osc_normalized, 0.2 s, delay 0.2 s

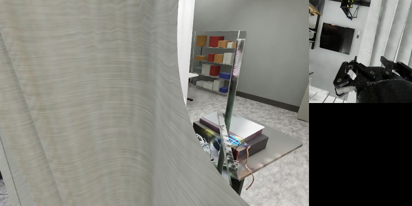R 340 84 701, 96 2 -27, -8 97 -23, 88. Camera 404 704 728, -42 -83 -38, -89 45 0

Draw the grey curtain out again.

[0.092, 0.003, 0.007, 0.071, -0.019, -0.006, -1.00]
